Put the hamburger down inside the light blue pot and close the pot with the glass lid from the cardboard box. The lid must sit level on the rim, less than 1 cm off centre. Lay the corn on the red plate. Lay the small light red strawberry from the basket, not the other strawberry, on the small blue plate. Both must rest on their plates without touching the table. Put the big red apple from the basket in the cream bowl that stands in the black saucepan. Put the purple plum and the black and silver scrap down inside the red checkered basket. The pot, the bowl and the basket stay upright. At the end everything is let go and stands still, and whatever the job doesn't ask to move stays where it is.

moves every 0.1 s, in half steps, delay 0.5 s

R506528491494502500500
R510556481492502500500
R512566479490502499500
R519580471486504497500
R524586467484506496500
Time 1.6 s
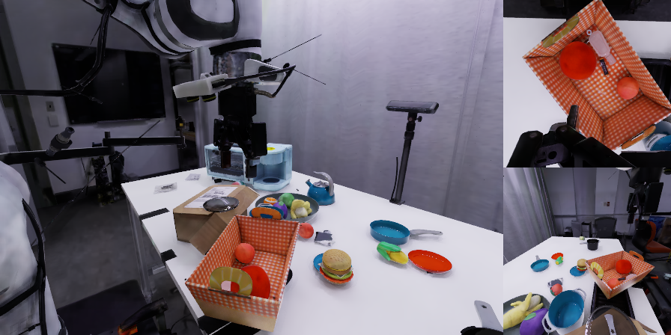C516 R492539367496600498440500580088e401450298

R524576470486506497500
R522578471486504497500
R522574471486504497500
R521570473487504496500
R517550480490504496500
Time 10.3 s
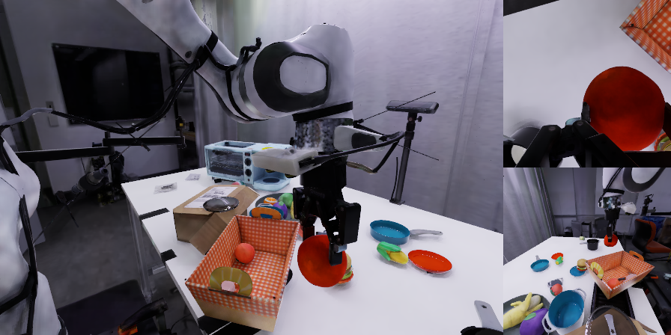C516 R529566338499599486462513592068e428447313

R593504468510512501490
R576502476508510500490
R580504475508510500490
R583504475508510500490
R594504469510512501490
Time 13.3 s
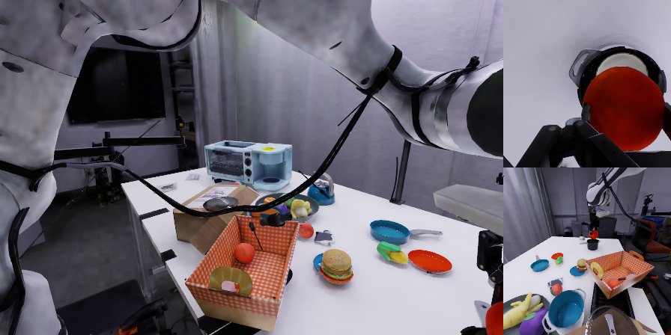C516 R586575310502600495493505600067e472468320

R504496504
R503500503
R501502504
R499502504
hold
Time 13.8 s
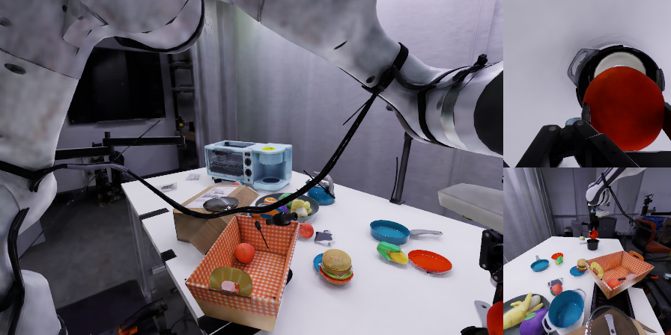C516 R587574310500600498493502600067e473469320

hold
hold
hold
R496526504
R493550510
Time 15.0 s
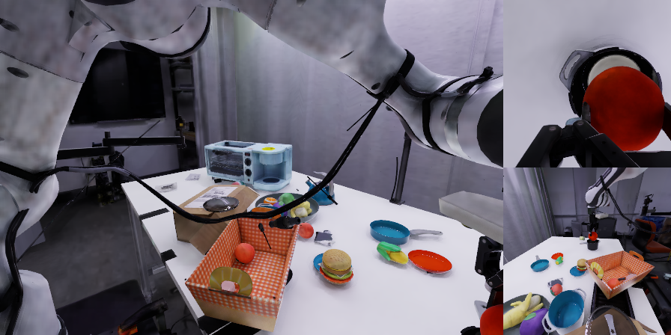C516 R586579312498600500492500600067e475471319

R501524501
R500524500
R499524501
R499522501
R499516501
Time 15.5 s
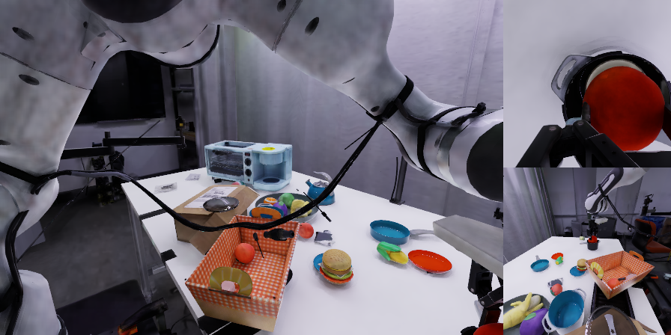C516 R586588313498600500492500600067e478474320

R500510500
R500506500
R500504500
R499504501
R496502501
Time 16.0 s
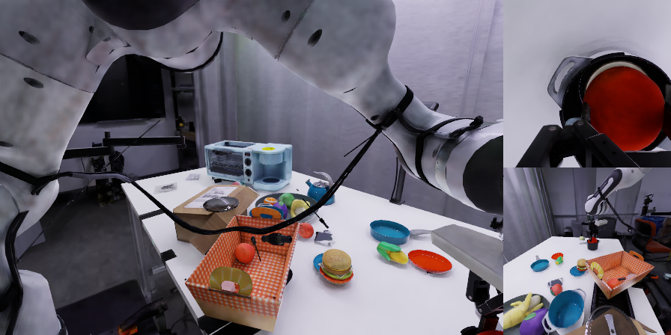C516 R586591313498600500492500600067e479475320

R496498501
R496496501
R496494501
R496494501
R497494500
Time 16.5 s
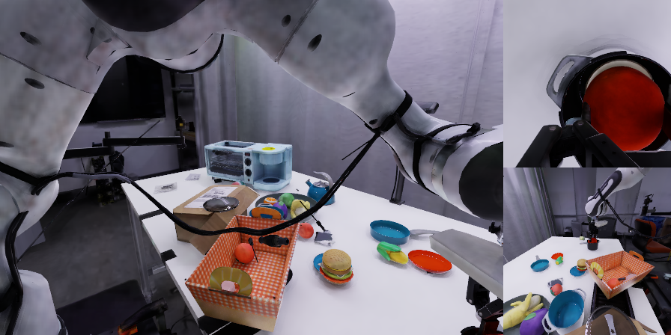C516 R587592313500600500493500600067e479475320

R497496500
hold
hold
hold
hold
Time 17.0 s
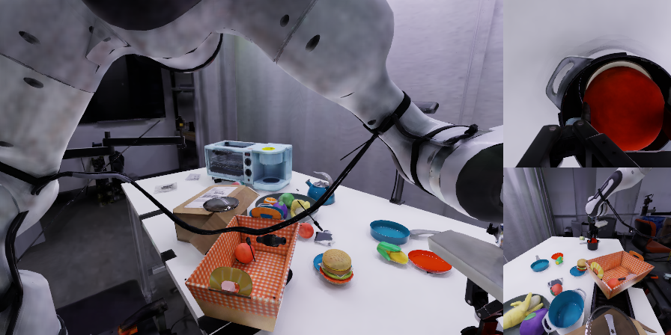C516 R586592313500600500492500600067e479475320

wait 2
R501500501500500500522
R501500501500500500522
R501500501500500500522
R503500500500500500514
R503500500500500500505
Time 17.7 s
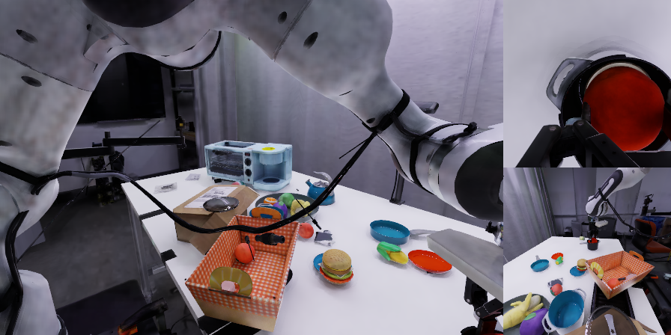C516 R586592313500600500492500600067e479474320

hold
hold
hold
hold
hold
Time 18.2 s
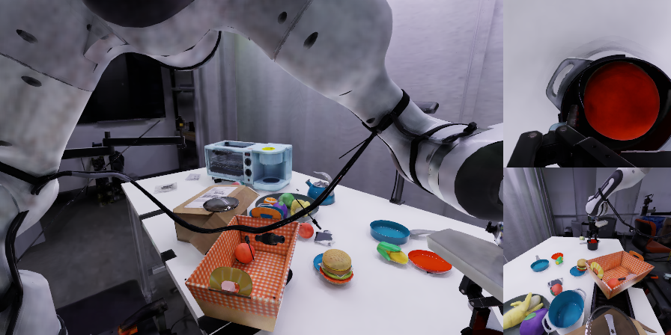C516 R586592313500600500492500600089e478474320

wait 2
R497472509500502500500
R492442517
R482432533499504501500
R468430544499508501500
R454446559497510503500
R440464567496512504500
R438482555494512506500
R434492556493512504500
R433496555493512504500
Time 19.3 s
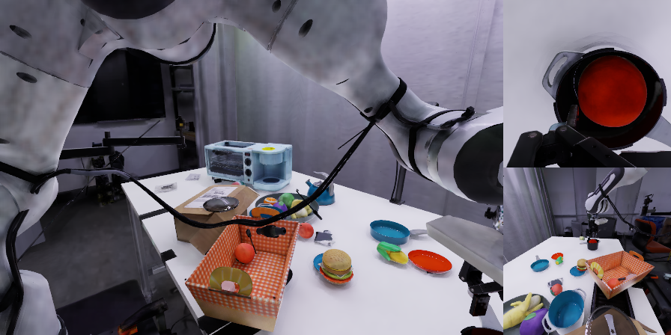C516 R587586316502600501492499600089e476472321

R433496557492512503500
R436496563492512500500
R437496567492514500500
R439498566493514499500
R439500566493514499500
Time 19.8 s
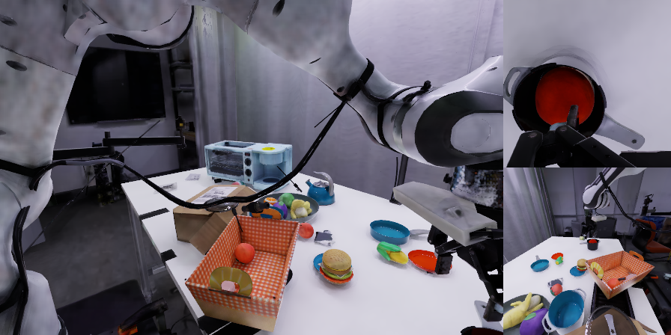C516 R581580330501600503497497600089e470467324

R439500566493512499500
R440500564493512499500
R441498566494512497500
R443498567493512496500
R441498566493512496500
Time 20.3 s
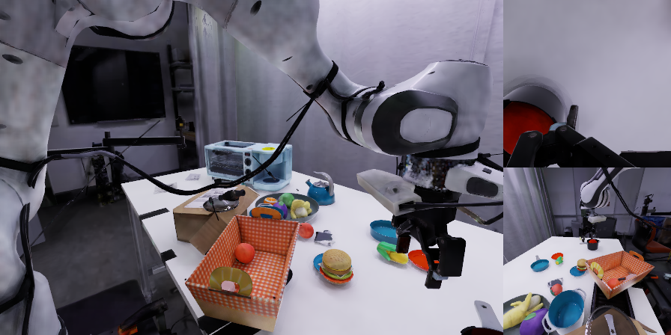C516 R571580346499600502504498600089e465463328

R443500564493512496500
R448502559494512497500
R454504547494512497500
R462504536494510497500
R473502516493508496500
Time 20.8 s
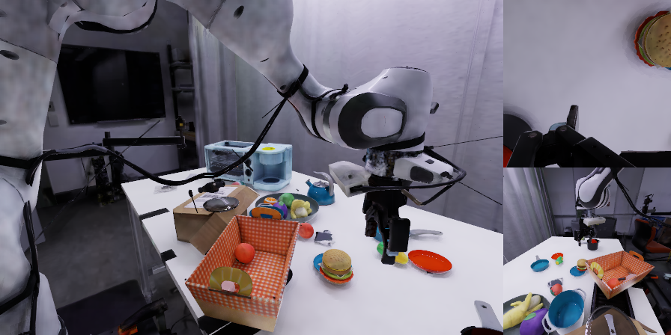C516 R562580361499600502510498600089e460461331

R479506510493506496500
R480510506493506496500
R482512504494506497500
R483512506494506497500
R485512504494504497500
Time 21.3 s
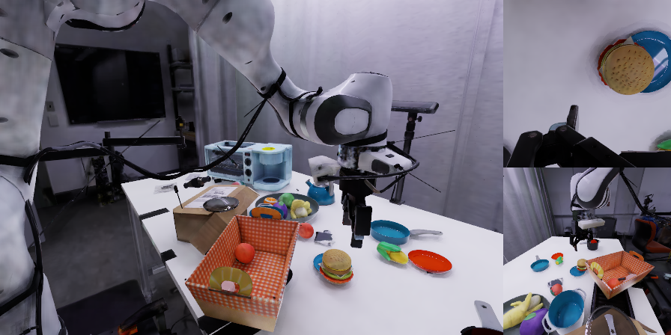C516 R554580375499600502515498599089e456460333

R486512506494504497500
R486514506494504497500
R487514504494504497500
R492512500494504497500
R494510497494504497500
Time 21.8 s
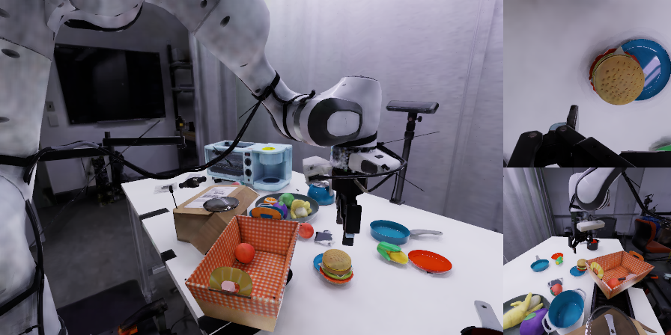C516 R552581378499600502517498599089e456460334

R497508494493504496500
R498508493493502496500
R497508492493502496500
R498508490494502497500
R497508492
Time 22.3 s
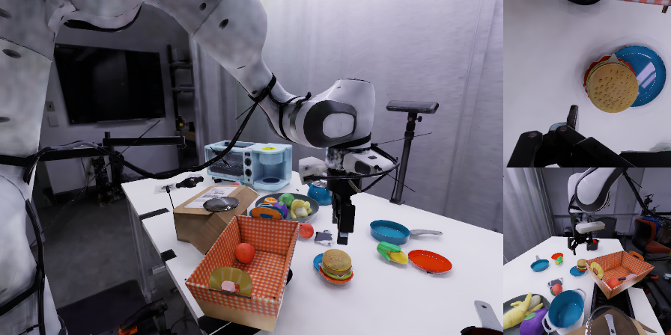C516 R550582380498600502518498598089e455460335

R499506496
R500502497
hold
hold
hold
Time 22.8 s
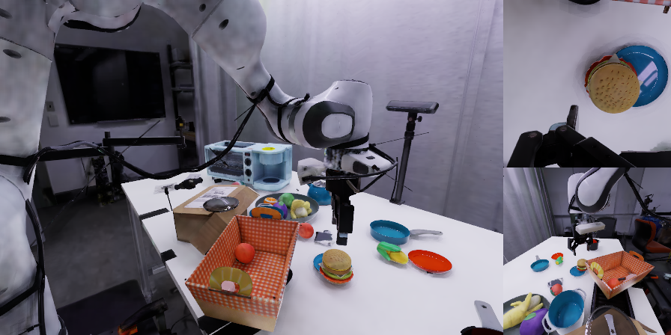C516 R550583380499600500519500598089e455460335

hold
R501526501
R503548503
R503566506
R503558506
R502552507
R503544508
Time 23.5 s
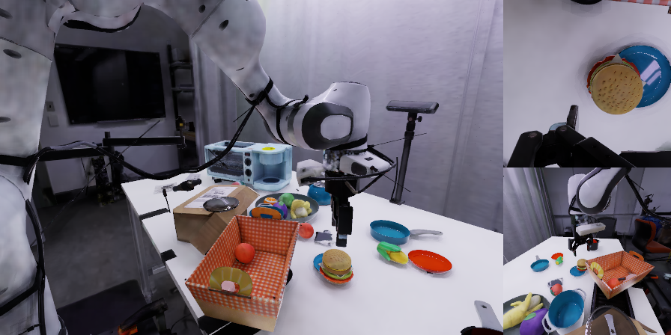C516 R549584380500600499519501598089e456460336

R502536510
R502532510
R500530511
R499528510
R499526510
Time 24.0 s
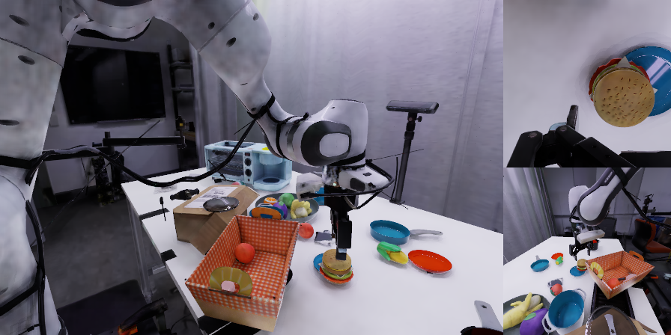C516 R550592379500600498519502598089e458463338

R500526508
R500524508
R499518510
R499512510
R500508511
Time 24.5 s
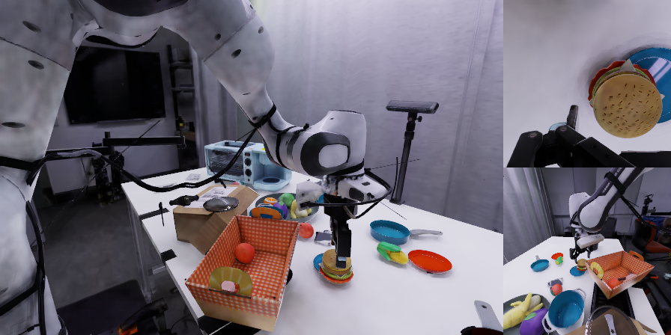C516 R550597379501600497518503598089e461465340

R500506511506502503500
R500504511506502503500
R500504508
R503504506
R504502501
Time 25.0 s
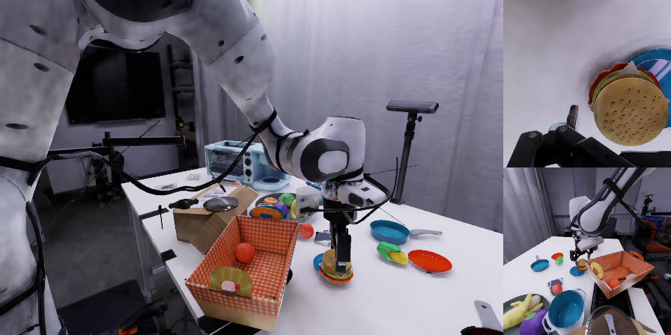C516 R550600379501600497518503598089e462466340

R506502500
R506500500
R504500501
hold
hold
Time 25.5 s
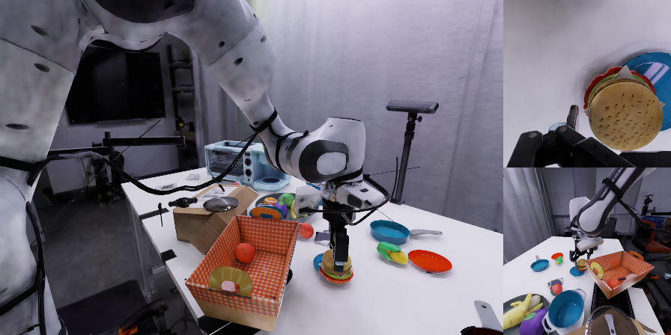C516 R549601380500600499520501598089e462466341

hold
hold
hold
R499498499500500500460
R499498499500500500460
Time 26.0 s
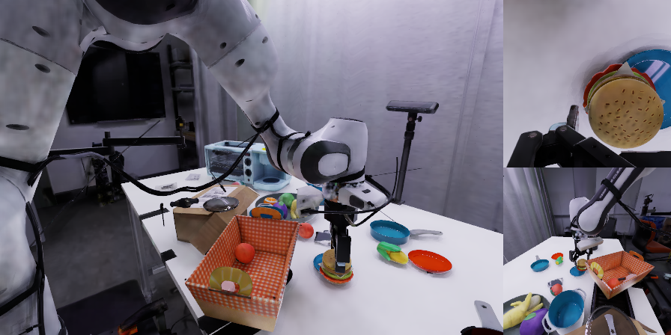C516 R550601380500600500519500598089e462466340

R499498499500500500460
R499498499500500500460
R497500497500500500460
R497500497500500500460
R497500497500500500460
R497500497500500500460
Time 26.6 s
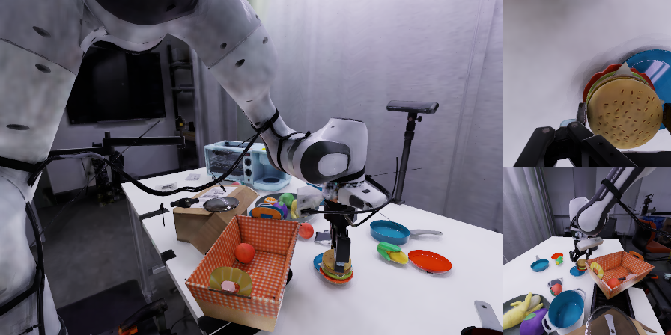C516 R550601380500600500519500598070e462466341

R497500497
R497500497
R497500497
R497500497
R496454499
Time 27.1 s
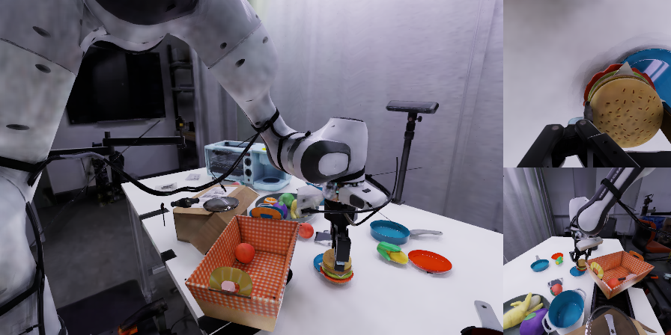C516 R550601381500600500519500598064e462466340

R494406500
R486368509500502500490
R479342516
R466338532497506500490
R455346546494510500490
R446374559493510499490
R443400564491510497490
R443434567491510497490
R444460569490512499490
R455476554490510499490
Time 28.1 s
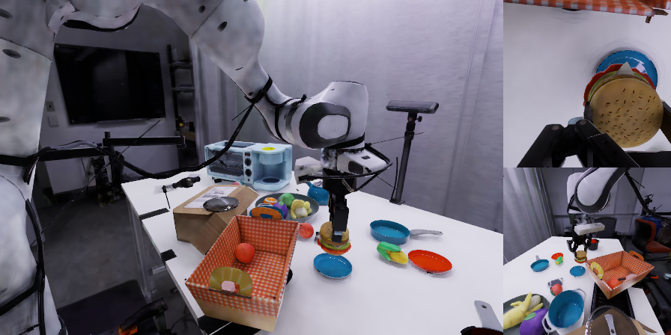C516 R548580384499600503520497598064e454459335

R458490554491510497490
R458496557491510497490
R454500564491510497490
R465500550491508497490
R465506553493508496490
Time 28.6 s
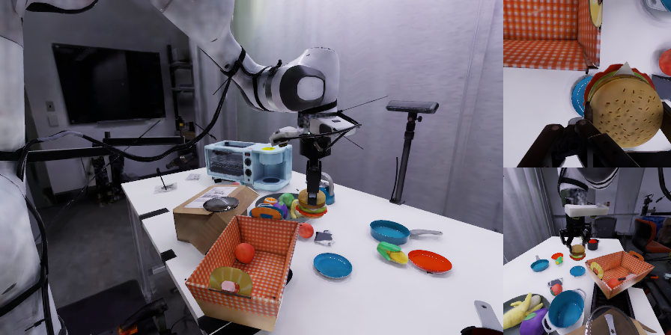C516 R536565398499600503524497597064e445455333

R465512556493508496490
R463518564493510496490
R474516556493508496490
R474518561494508494490
R480520564494508492490
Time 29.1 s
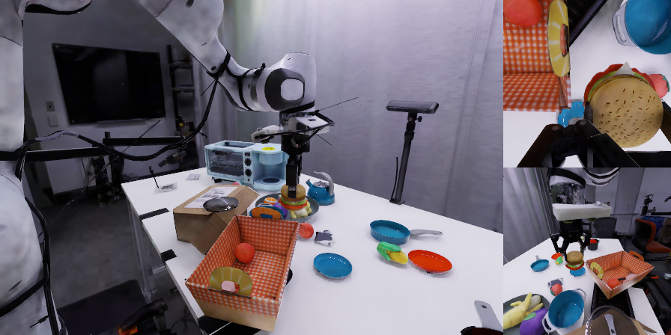C516 R527566410498600502528498596064e443455336

R480520567494508492490
R481518562496508493490
R488520555496508493490
R495520545497508492490
R500518537497506492490
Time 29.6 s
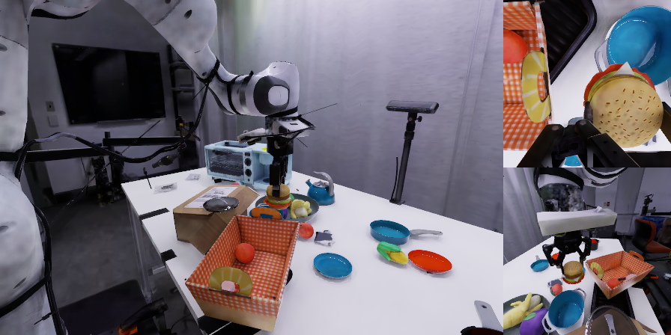C516 R517569419497600501531500595064e443456339

R505516532496506493490
R506512528496504493490
R507510527497504492490
R507508527497504492490
R506508525497504492490
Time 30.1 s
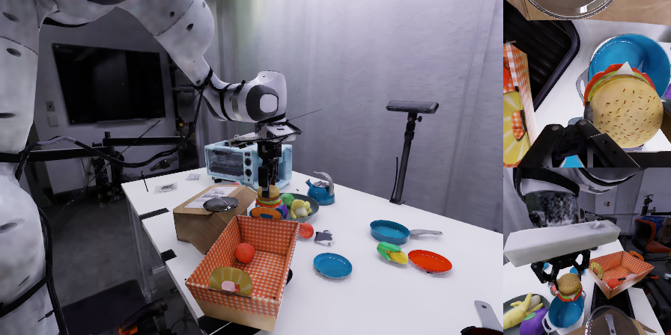C516 R511573428497600501533500594064e443458343

R506508525496504493490
R509504523496504493490
R512502520497504492490
R513500515497502492490
R514498514497502492490
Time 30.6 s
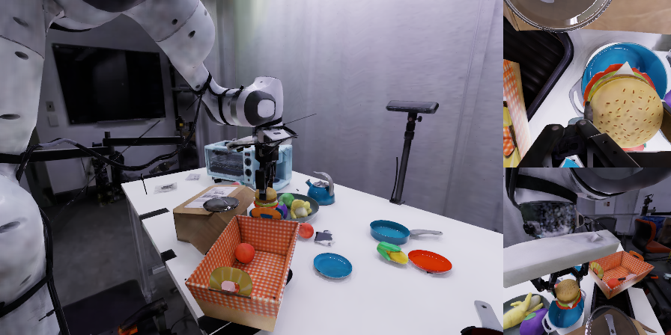C516 R509576431497600501534500594064e444459345

R513498513496502493490
R513498513497502494490
R510498513497502494490
R507500510
R504500504
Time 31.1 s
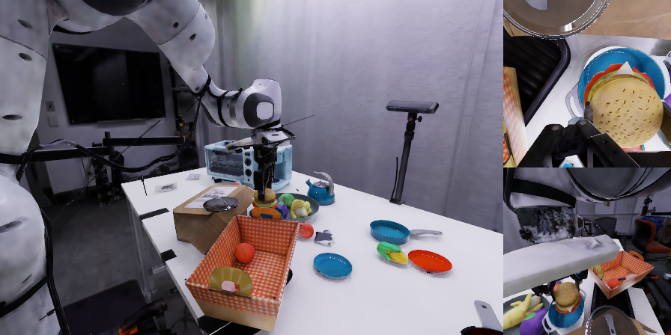C516 R508577432497600500535501594064e444459346

hold
R501500496
R501498496
R500498494
R500498494
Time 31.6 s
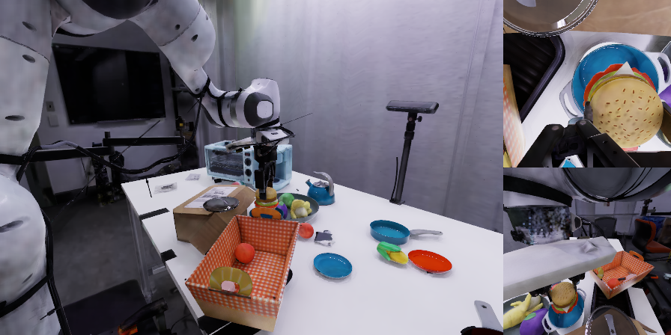C516 R510577434500600499536501593064e444460347

R500498494
R499498496
R497498497
R497498497
R497498497
R494508497
R491518497
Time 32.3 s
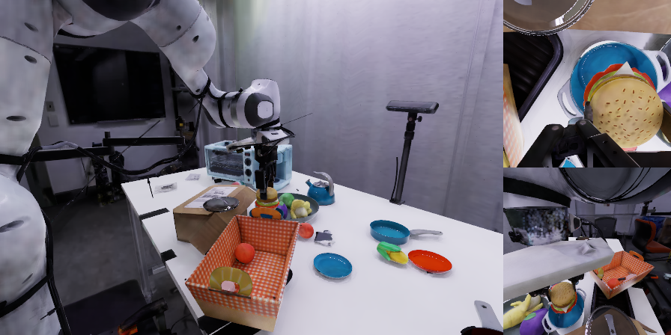C516 R510577434501600499536501593064e445460348

R493548499
R494574497
R497590500
R501576501
R501568504
R503554506
R503546506
R501542504
R501538504
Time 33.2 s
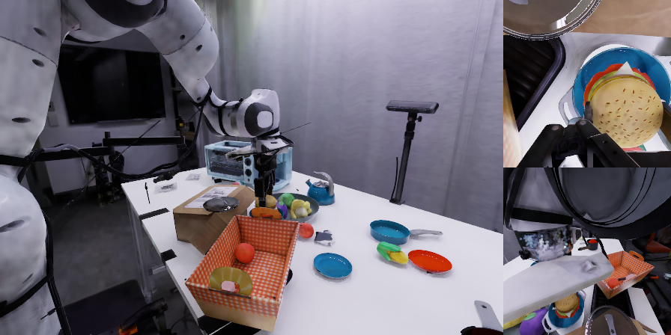C516 R509585433500600497536503593064e446462350

R501532504
R501530504
R501528504
R501526504
R500526503
